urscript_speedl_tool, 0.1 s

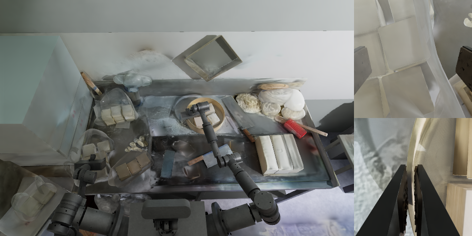R 94 1330 823, -10 93 34, 96 0 27, 4. L -489 1252 453, -4 84 54, 100 1 5, 78. Camera 1400, 1 85 52, 100 -1 0

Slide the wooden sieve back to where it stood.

speedl(in_tool([0.008, -0.009, 0.005, 0.00, -0.01, 0.02]), a=5) # right
rq_move(255) # right
speedl(in_tool([0.000, 0.000, 0.000, 0.00, 0.00, 0.00]), a=5) # left
rq_move(0) # left
